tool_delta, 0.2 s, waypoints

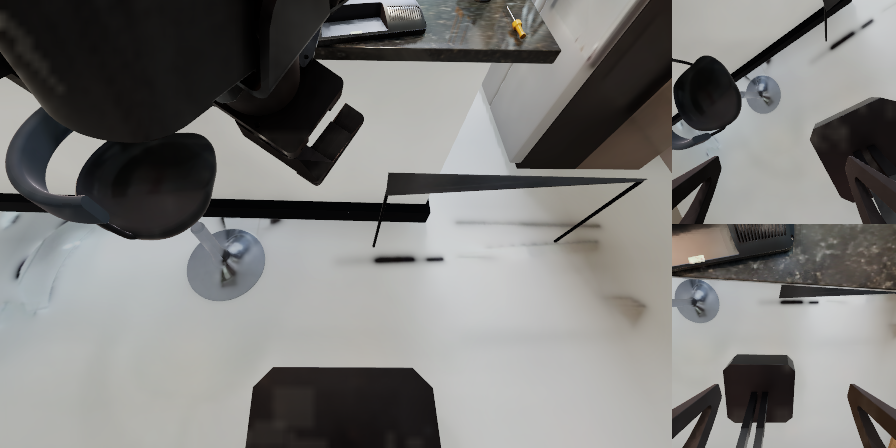R 184 179 550, 4 99 16, 100 -5 4, 99. L -60 205 223, -9 91 41, 83 29 -48, 99. Base. Camera 369, 0 87 50, 100 0 0

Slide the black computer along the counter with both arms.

R502499505500501499499 L505507497500502502500 B500500499
